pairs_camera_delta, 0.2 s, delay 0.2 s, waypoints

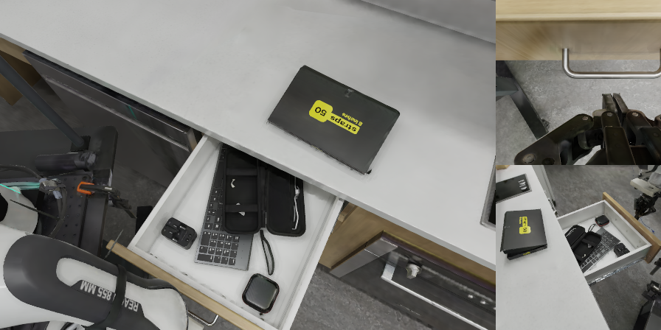R -141 343 675, 16 13 98, 88 43 -20, 0. Camera 658, -1 -44 -90

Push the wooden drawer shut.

position x=+8 y=+5 z=+18 rotation rx=-1.7 ry=+0.7 rz=+0.0
